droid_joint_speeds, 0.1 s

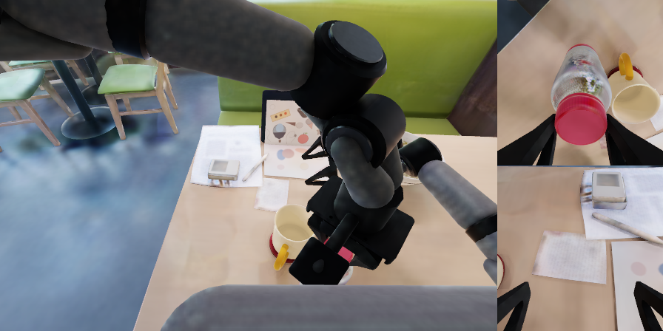R joints -6 42 -11 -111 8 14 -74, 508 -95 97, 5 83 -55, 100 -6 0, 88. L joints -95 30 -83 -128 -19 -40 -67, 221 -68 238, -1 -1 -100, 68 74 -2, 41. Torso joints 579. Base. Camera 64 60 565, 70 0 -72, 0 -100 0

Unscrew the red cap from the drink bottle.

[0.80, 0.61, 0.82, -0.08, 0.83, -0.75, -0.32, 0.00, 0.17, -1.00, 0.30, 1.37, 0.16, -0.42, -0.23, 1.00, 0.000, 0.000, 0.000, 0.00]
